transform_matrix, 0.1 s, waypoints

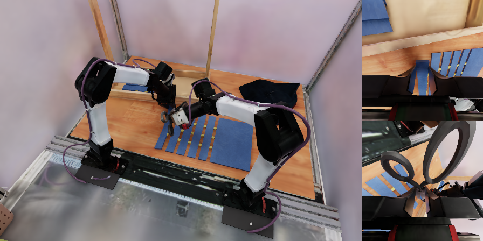R 199 63 152, -29 83 -48, 41 56 72, 26. L 361 120 45, 42 -28 -86, 0 -95 31, 36. Camera -325 -133 810, 61 18 -77, 28 -96 0
right matrix: -0.863 0.413 -0.291 0.199 -0.011 0.560 0.828 0.063 0.505 0.718 -0.479 0.152; gripper: 0.026
left matrix: 0.906 -0.001 0.423 0.361 0.131 -0.950 -0.283 0.120 0.403 0.312 -0.860 0.045; gripper: 0.036

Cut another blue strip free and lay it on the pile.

right matrix: -0.866 0.405 -0.294 0.184 -0.021 0.558 0.829 0.040 0.500 0.724 -0.475 0.156; gripper: 0.000
left matrix: 0.901 0.008 0.435 0.362 0.134 -0.956 -0.260 0.123 0.414 0.292 -0.862 0.045; gripper: 0.020
